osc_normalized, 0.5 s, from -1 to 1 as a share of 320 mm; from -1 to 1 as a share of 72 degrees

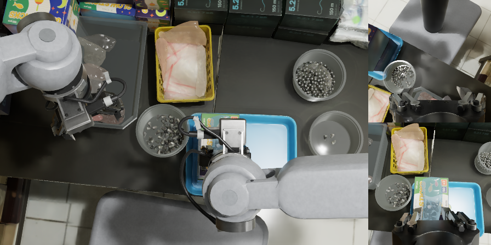R 316 -50 195, 32 6 -94, 18 -98 0, 37. L 305 193 238, -18 -11 -98, -55 84 0, 87. Camera 157 -4 1268, 18 3 -98, 17 -98 0

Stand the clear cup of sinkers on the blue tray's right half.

[-0.001, 0.000, -0.001, -0.004, 0.001, -0.004, -0.31, 0.001, 0.003, 0.000, 0.000, 0.000, 0.000, -1.00]
